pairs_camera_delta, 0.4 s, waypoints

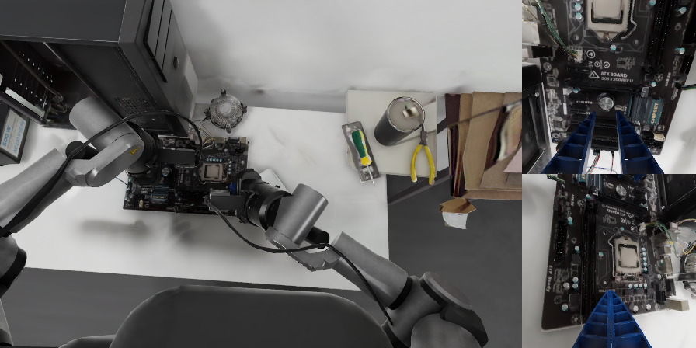R -67 33 876, -48 -18 86, 4 -98 -18, 0. L -253 -13 871, 6 19 98, 2 98 -19, 26. Camera 886, 0 -25 -97

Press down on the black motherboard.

R: position x=+1 y=+1 z=+5 rotation rx=+0.2 ry=+0.3 rz=-0.5 | L: position x=+3 y=+0 z=+5 rotation rx=-2.1 ry=-1.9 rz=+2.2 grip=-1
